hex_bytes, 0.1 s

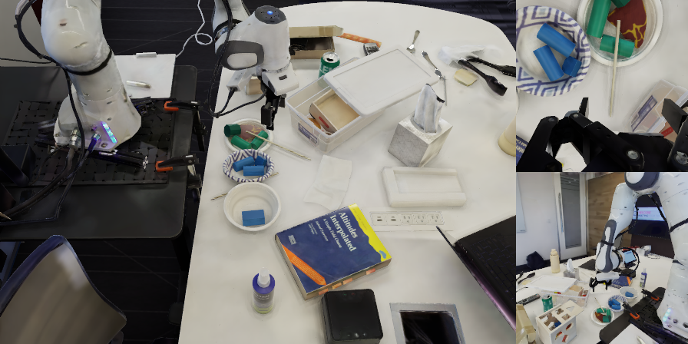R 55 936 880, 6 100 1, 37 -3 93, 88. Camera 1076, 0 81 59, 100 0 0

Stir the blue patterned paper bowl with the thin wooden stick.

done
